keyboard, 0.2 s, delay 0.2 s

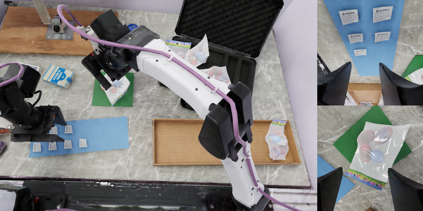R -93 593 359, -43 85 31, 63 4 77, 73. L -232 632 187, 7 100 -2, 1 2 100, 46. Camera 707, 8 91 41, 100 -9 0

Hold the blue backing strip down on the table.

R> a5 f5 s24 i1 q3 j3 x20 L> d6 f4 s1
